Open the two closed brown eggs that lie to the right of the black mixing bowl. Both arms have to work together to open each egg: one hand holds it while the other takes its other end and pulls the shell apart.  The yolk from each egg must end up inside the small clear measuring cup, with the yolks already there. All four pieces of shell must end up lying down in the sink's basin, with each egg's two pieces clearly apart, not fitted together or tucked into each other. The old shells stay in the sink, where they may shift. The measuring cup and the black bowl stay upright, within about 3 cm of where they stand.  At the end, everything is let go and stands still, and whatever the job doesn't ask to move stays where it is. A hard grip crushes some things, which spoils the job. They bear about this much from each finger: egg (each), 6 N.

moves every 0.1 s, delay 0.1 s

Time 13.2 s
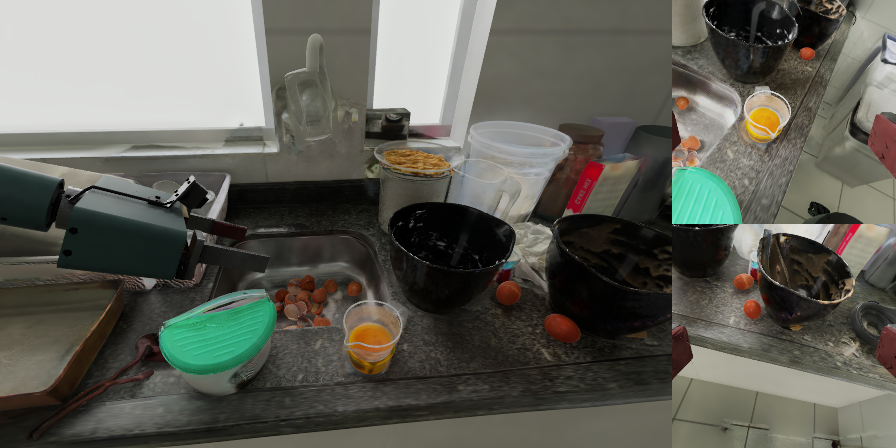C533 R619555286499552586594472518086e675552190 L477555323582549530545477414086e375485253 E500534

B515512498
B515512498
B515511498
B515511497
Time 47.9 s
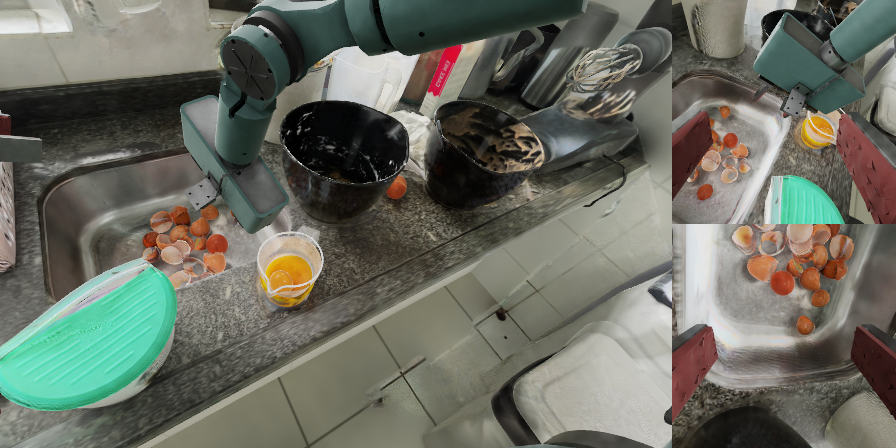C550 R476597335478593529434464566062e549489291 L444550306562549562577478440056e455488221 E474555

R556486488489505503500
R557489490490504503500
R557492492492503503500
R556499496495501503500
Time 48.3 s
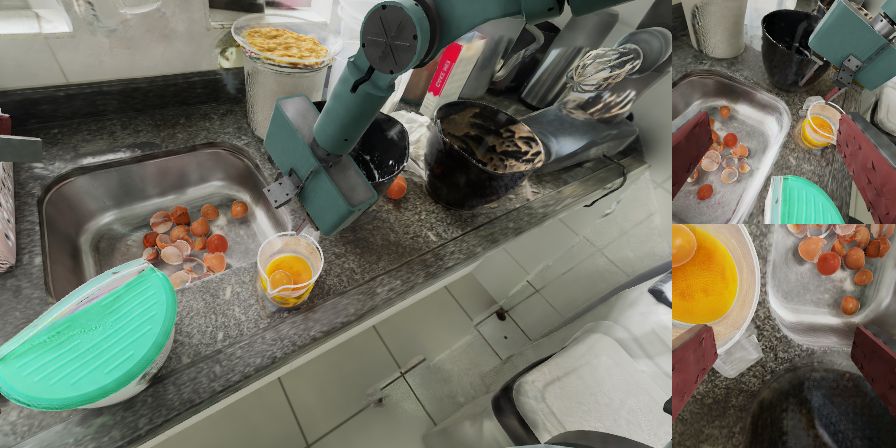C550 R500592330476596516439472575062e572479295 L444550306562549562577478440056e455488221 E474555

R556504500497500503500
R557509505500499503500
R557513509503498504500
R553515516504500503500
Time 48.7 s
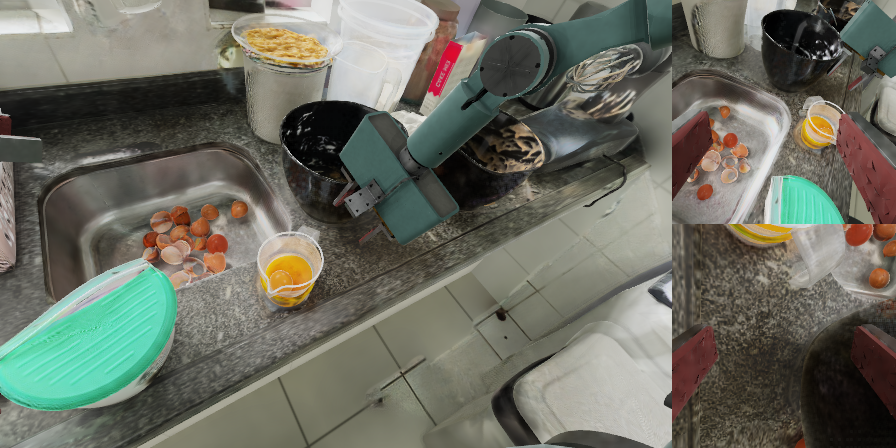C550 R521594330472595513440472575062e592477298 L444550306562549562577478440056e455488221 E474555

R549514522505503502500
R544513531506506500500
R540513538506508499500
R536512544506510499500
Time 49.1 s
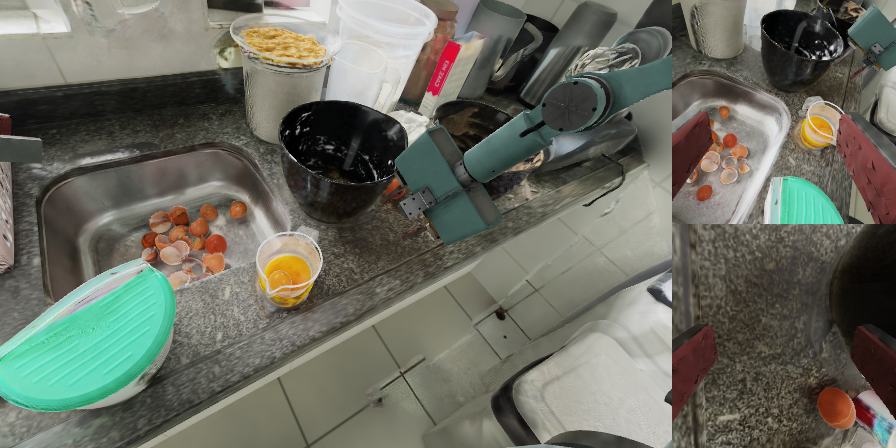C550 R545601342471593523445465575062e608479300 L444550306562549562577478440056e455488221 E474555

R534512547506511499500
R525511545505508498500
R517510543505505498500
R506508538503502498500
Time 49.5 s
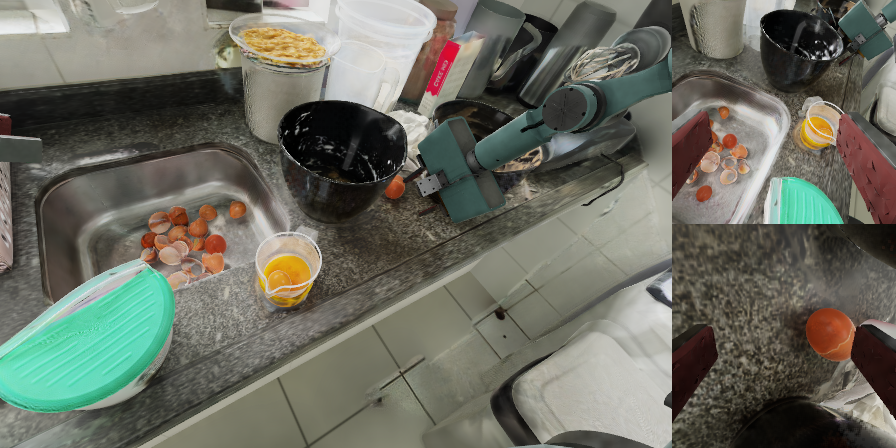C550 R557605362477591534453459578062e609483305 L444550306562549562577478440056e455488221 E474555

R498507533502499499500
R494505524
R495503517500498499500
R497502508
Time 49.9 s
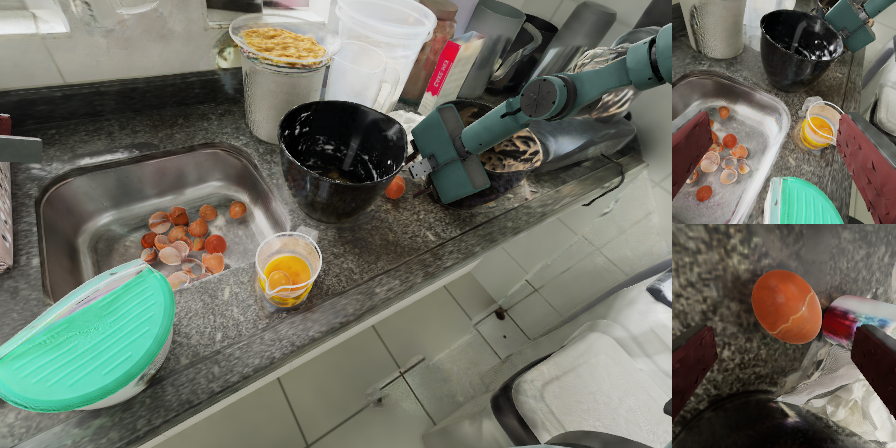C550 R556608374478590537452457577062e607487312 L444550306562549562577478440056e455488221 E474555

R499501502
hold
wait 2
R499504500500501500495
R497507499500502500495
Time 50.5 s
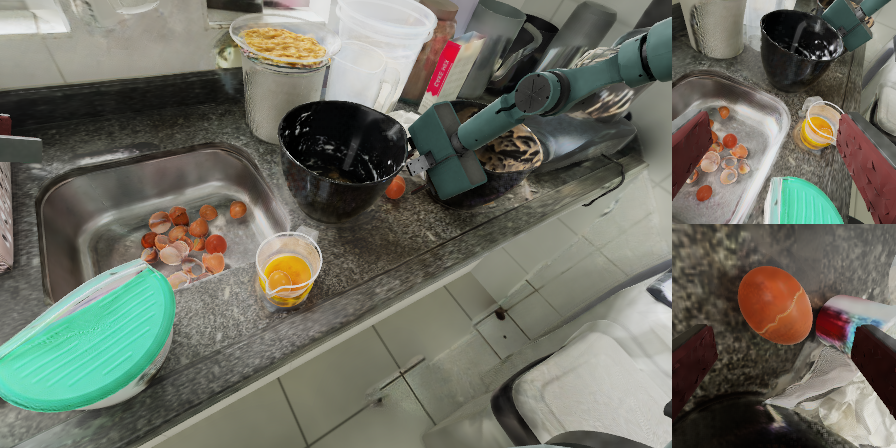C550 R556608376478590537452457576061e606488313 L444550306562549562577478440056e455488221 E474555

R496510500
R497512502501501499500
R497513503
R496513504
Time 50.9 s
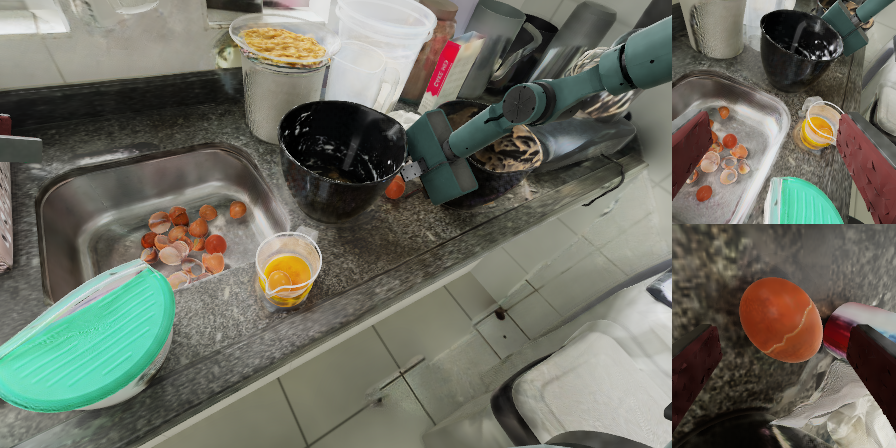C550 R554612376479590537453457577058e602490315 L444550306562549562577478440056e455488221 E474555

R497512504
R498511504
R499509503
R499506502
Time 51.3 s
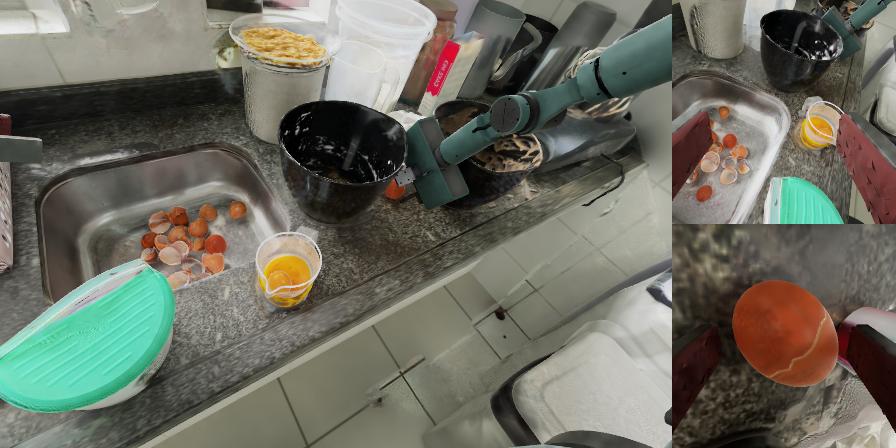C550 R553617378480590538453457577058e600493319 L444550306562549562577478440056e455488221 E474555

R499503501
hold
hold
hold
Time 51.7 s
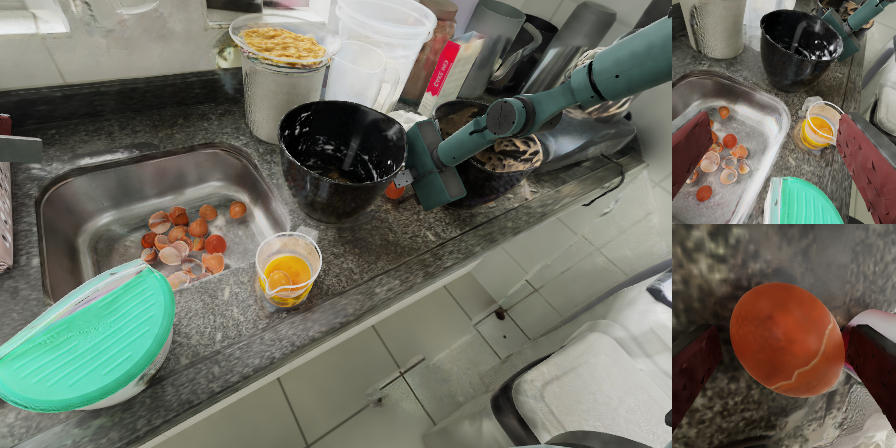C550 R553618378480590537453457577058e599494320 L444550306562549562577478440056e455488221 E474555

R499499502
R498498503
R499499502
hold
hold
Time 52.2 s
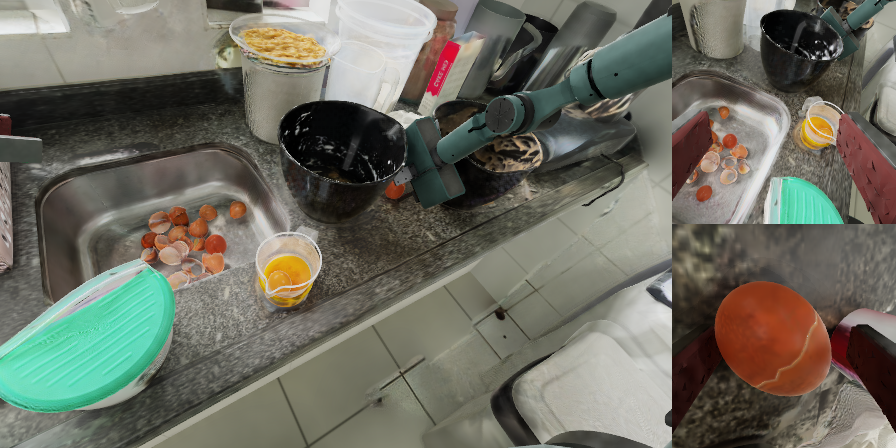C550 R553618379479590538453457577058e599494320 L444550306562549562577478440056e455488221 E474555

hold
R500500500500501500489
R500500500500501500489
hold
hold
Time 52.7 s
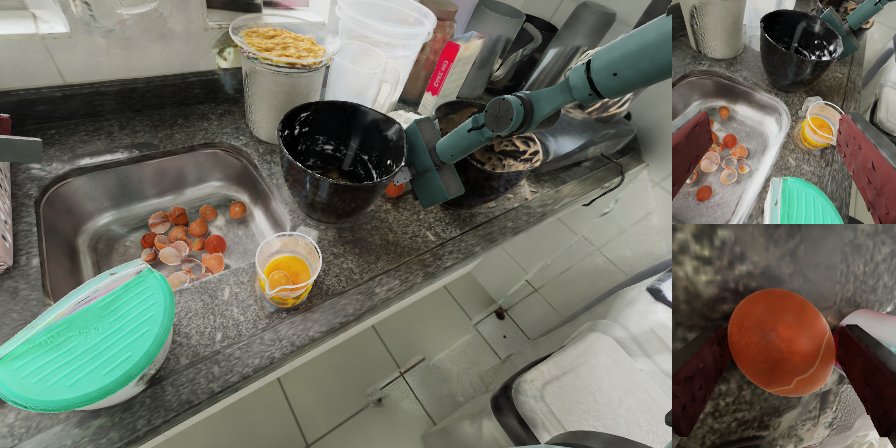C550 R552618379479590538454457577048e598494320 L444550306562549562577478440056e455488221 E474555

hold
hold
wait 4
R500500500500500500509
R500500500500500500509
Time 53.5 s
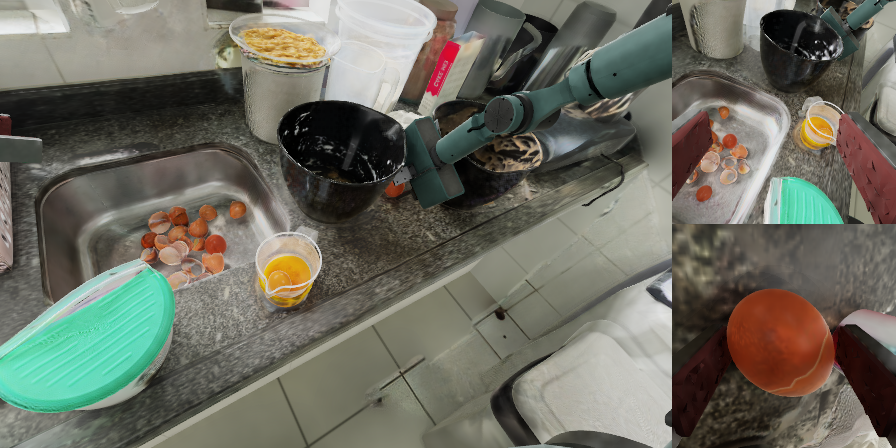C550 R552618379480590538454457577050e598494319 L444550306562549562577478440056e455488221 E474555

hold
hold
hold
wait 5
R500500500500500500489
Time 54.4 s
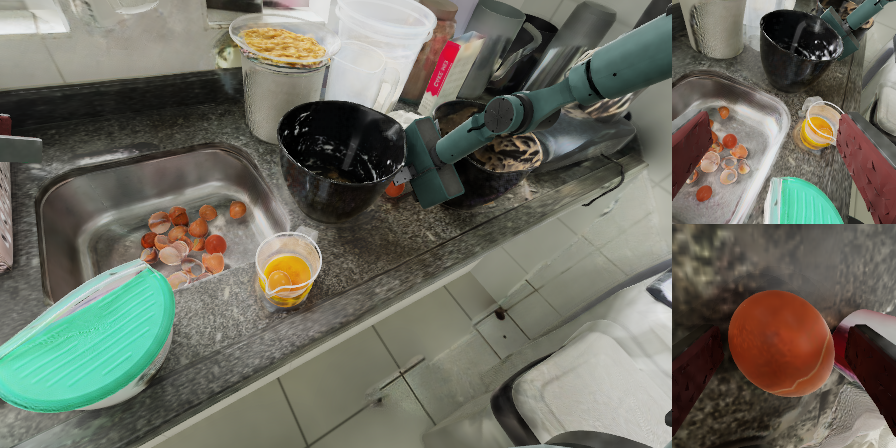C550 R552618379480590538454457577056e598494320 L444550306562549562577478440056e455488221 E474555

R500501500499500500489
R500501500500500500495
hold
hold
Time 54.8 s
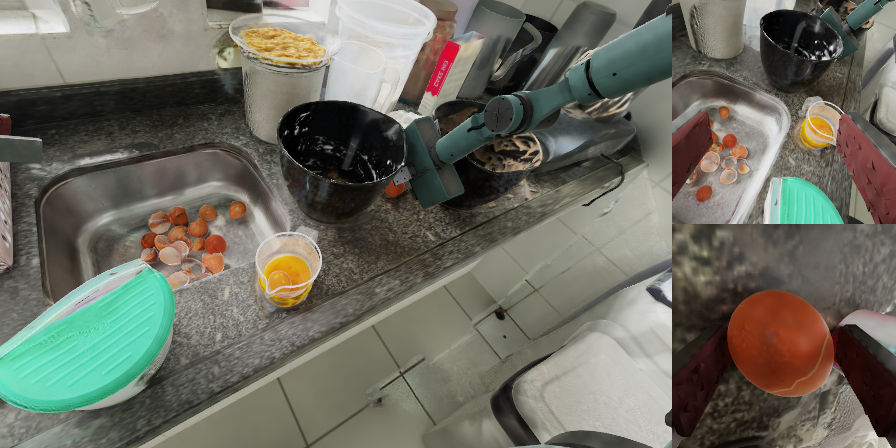C550 R552618379479590538454457577047e598494320 L444550306562549562577478440056e455488221 E474555

hold
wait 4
R501498499
R501496498
R504496493
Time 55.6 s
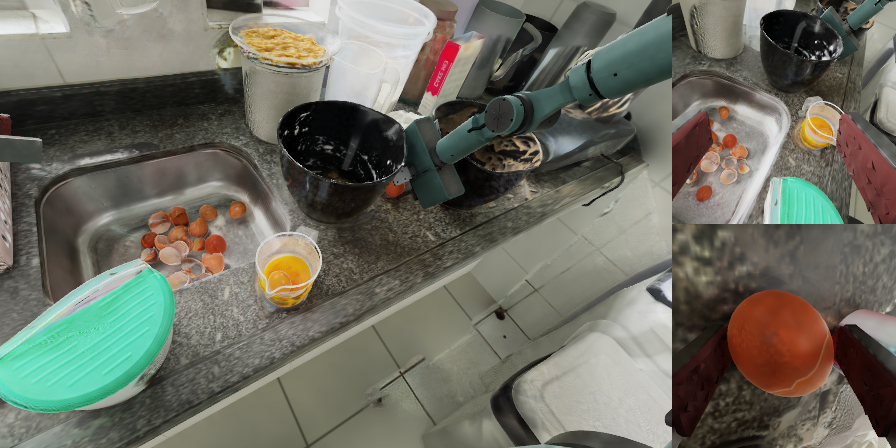C550 R552617379479590538454457577047e599493319 L444550306562549562577478440056e455488221 E474555

R507495489
R510494483
R512494480
R510496478
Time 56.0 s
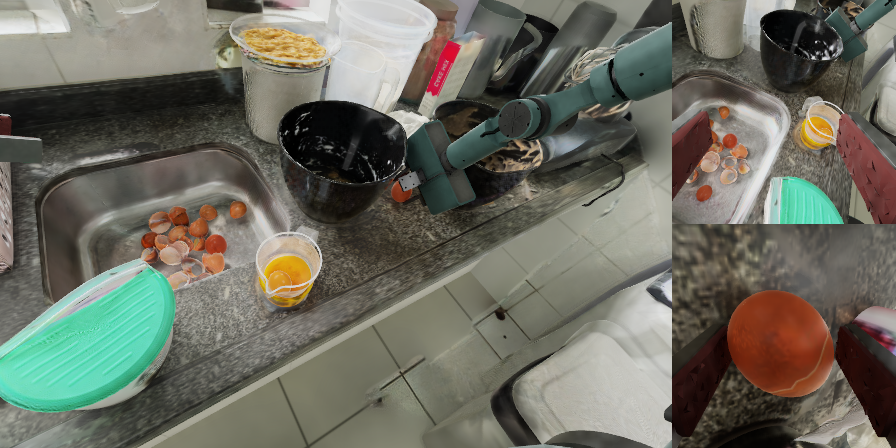C550 R556616372480590538454457578047e601490315 L444550306562549562577478440056e455488221 E474555

R507497478
R505498483
R504499488
R502500494
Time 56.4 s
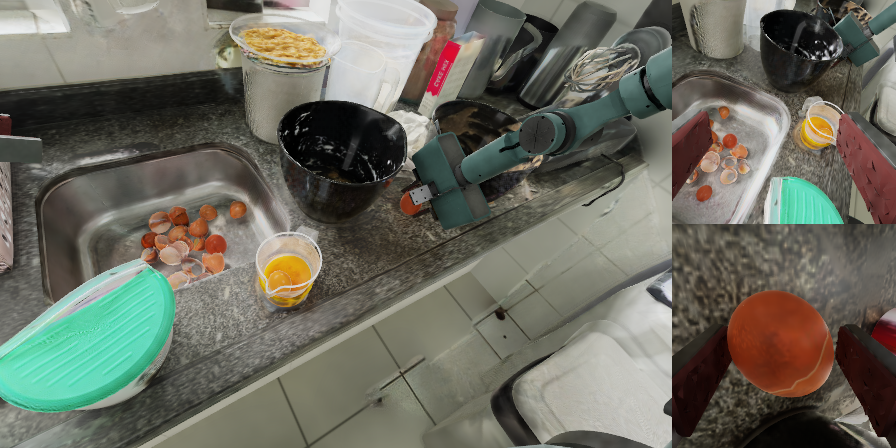C550 R559615364480590537454457578047e602487311 L444550306562549562577478440056e455488221 E474555

hold
hold
hold
R500501494
R500502488
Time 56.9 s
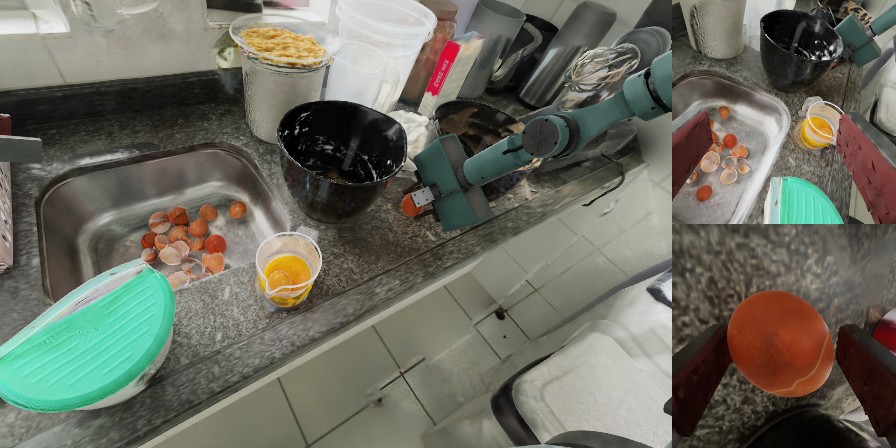C550 R559615363480590538454457578047e602486311 L444550306562549562577478440056e455488221 E474555

R499503482
R498504480
R498506486
R498507493
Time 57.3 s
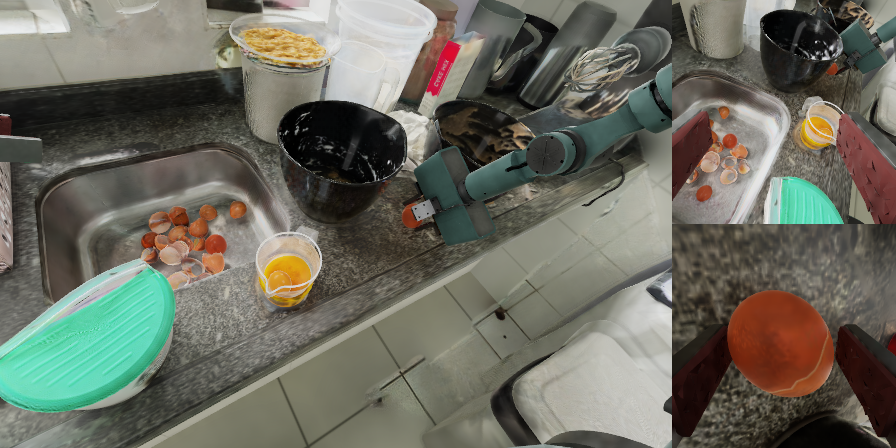C550 R559616356479590538453457577047e600485309 L444550306562549562577478440056e455488221 E474555

R499505498
R500504499
R500502500499500500510
R500501500499500500510
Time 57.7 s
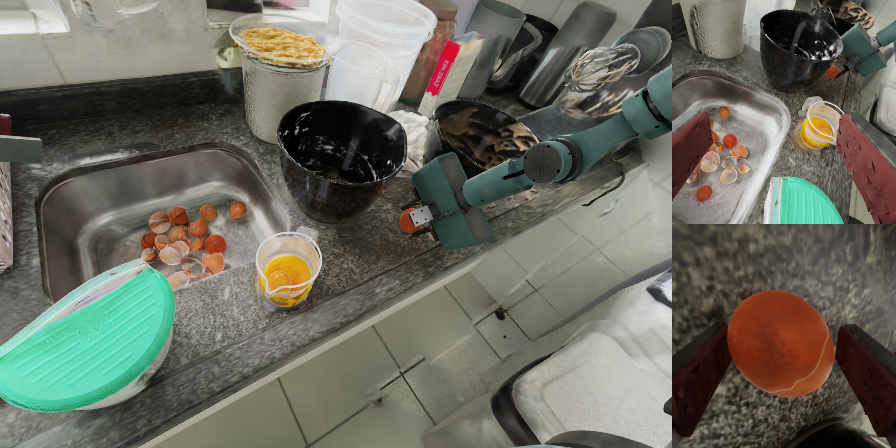C550 R558618355479590538453457577047e598485310 L444550306562549562577478440056e455488221 E474555

hold
hold
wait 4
R500500500500496499500
R501501501499492498500
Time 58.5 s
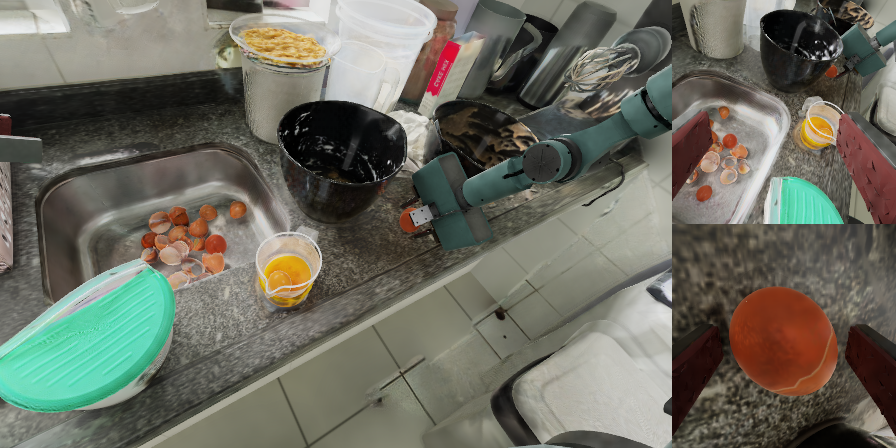C550 R558618355480591537452458577057e599486310 L444550306562549562577478440056e455488221 E474555

R501501503498488497500
R501501503497485496500
R501501503497483496500
R501502504497482496500
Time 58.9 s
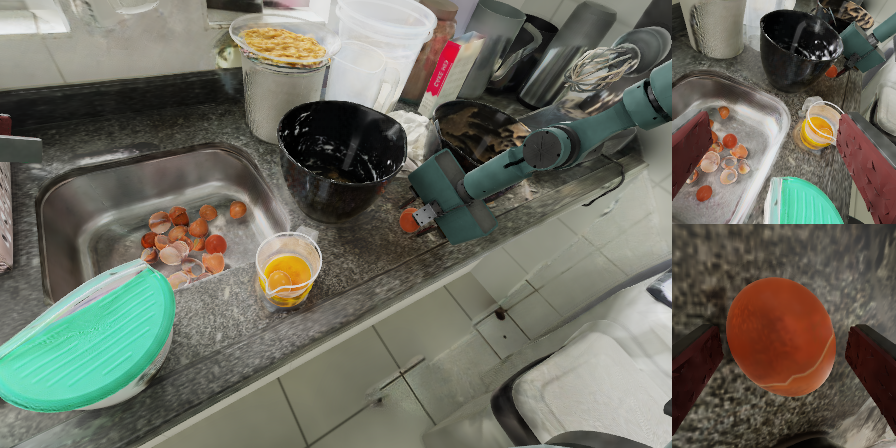C550 R559618356478593530436463567057e605488312 L444550306562549562577478440056e455488221 E474555

R502502504497482495500
R502502503497482495500
R501501503497483496493
R501502503497485496493
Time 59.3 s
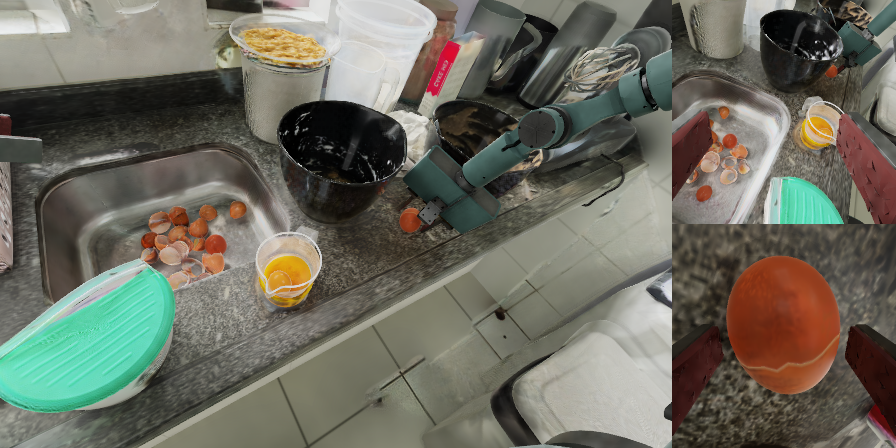C550 R559619357478595521419470551057e612492315 L444550306562549562577478440056e455488221 E474555

R501501502498489497500
R501501501498492498500
R500501501499496499500
hold
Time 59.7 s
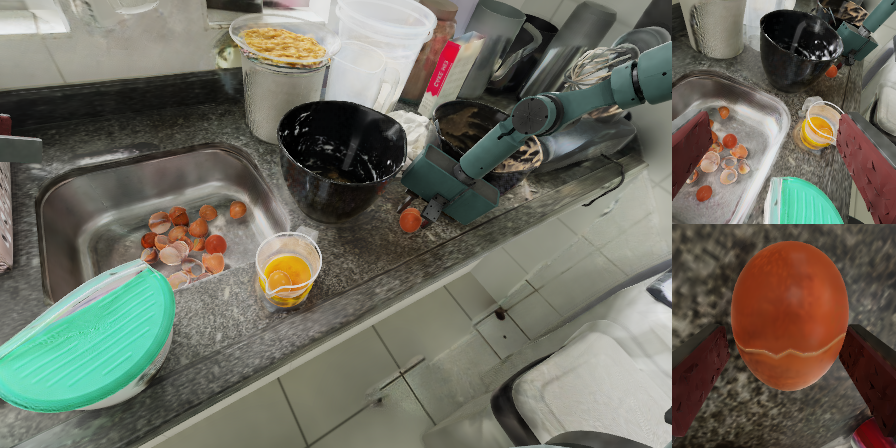C550 R560619358479597514410475536051e615495318 L444550306562549562577478440056e455488221 E474555

hold
hold
R501500500500500500490
R500500500500500500490
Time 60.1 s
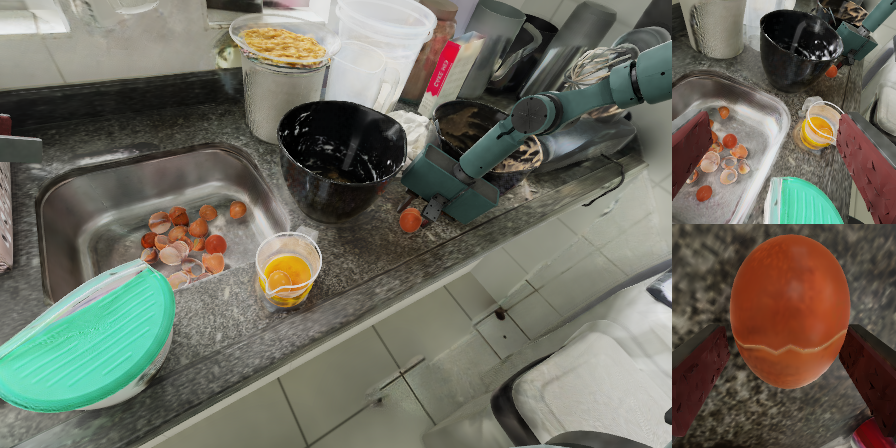C550 R560619359479597514410476536048e615495318 L444550306562549562577478440056e455488221 E474555

hold
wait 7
R500498499
R501495499
R501490495
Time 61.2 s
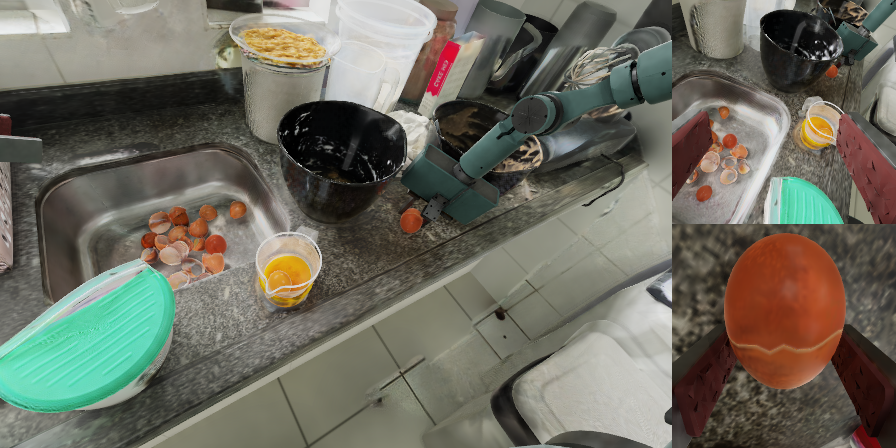C550 R560619358479597514410475536043e615495318 L444550306562549562577478440056e455488221 E474555

R502486492
R503482488
R504479485
R501480484500502500500
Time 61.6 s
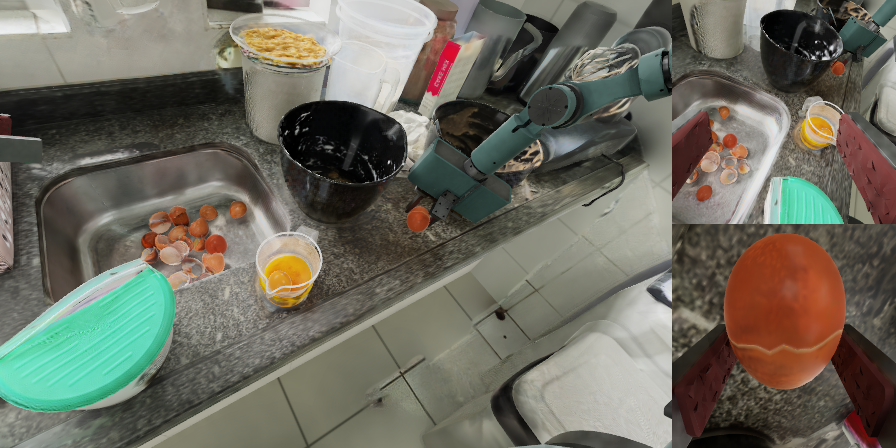C550 R561614355479597514410475535043e617491313 L444550306562549562577478440056e455488221 E474555

R497482484500505501500
R496487487499504501500
R497491491499503500500
R499496496
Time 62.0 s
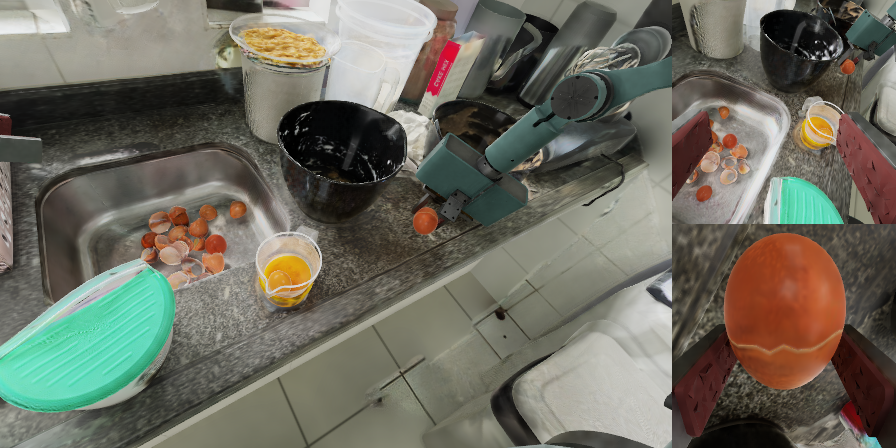C550 R560607348479597514411475539042e618485306 L444550306562549562577478440056e455488221 E474555

hold
hold
hold
R494497495500504501500 L504507503493502501500
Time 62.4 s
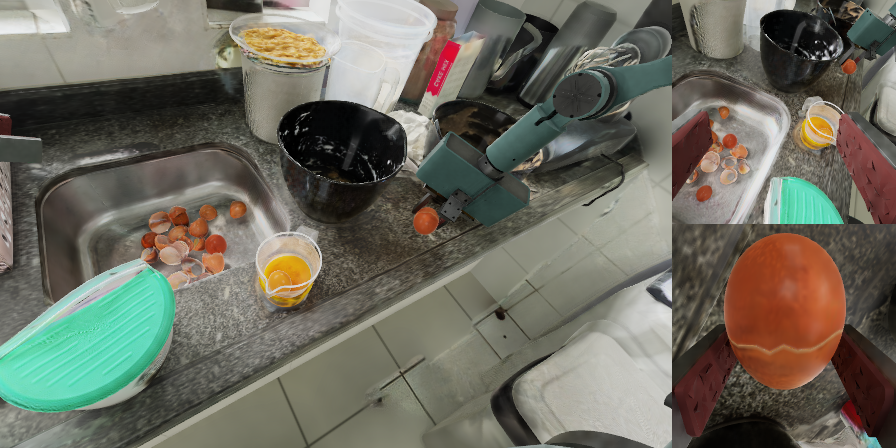C550 R560606347479597514412475541042e617484305 L444550306562549562577478440056e455488221 E474555

R488494489499509501500 L508514506487504501500
R477491481497517502500 L510522508482506501500
R467488476496524503500 L513528510477507502500
R461488474497528503500 L515531511475509502500
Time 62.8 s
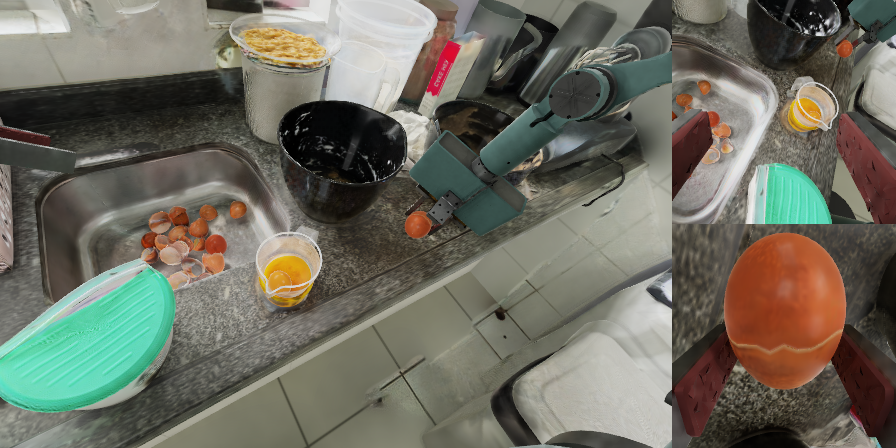C550 R555603342480597514420475555042e611481301 L447555308565559549574467441056e451489225 E474555

R459489474497529503500 L517532510474509501500
R458488473498529503500 L524531509478510496500
R458486474500530504500 L530531508482510492500
R458486475502529505500 L540529506488509487500
